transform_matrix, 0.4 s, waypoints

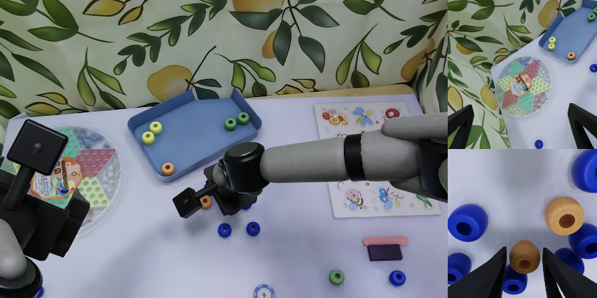R 383 -12 18, 0 0 -100, 94 33 0, 34. L 282 239 368, 80 -2 -59, -34 -83 -43, 89. Camera 12 48 827, 53 -7 -85, -13 -99 0
right matrix: -0.333 0.943 0.002 0.383 0.943 0.333 -0.004 -0.012 -0.004 0.000 -1.000 0.018; gripper: 0.034
left matrix: 0.484 -0.345 0.804 0.282 -0.553 -0.833 -0.025 0.239 0.678 -0.433 -0.594 0.368; gripper: 0.089

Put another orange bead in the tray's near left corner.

right matrix: -0.334 0.943 0.001 0.383 0.943 0.334 -0.003 -0.012 -0.003 0.000 -1.000 0.017; gripper: 0.019
